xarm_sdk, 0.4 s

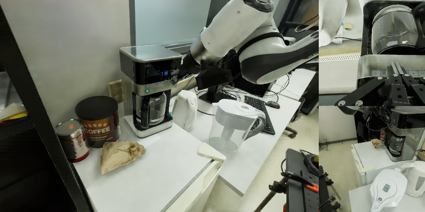R 694 40 277, 59 -20 -78, 34 94 1, 0. Camera 431 523 518, 47 -69 -55, -80 -59 6
arm.set_servo_cartesian([694.1, 39.6, 277.2, 179.1, 38.5, 159.6])
arm.set_gripper_position(0)

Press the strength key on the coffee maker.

arm.set_servo_cartesian([635.1, 52.3, 309.8, 180.1, 37.8, 158.7])
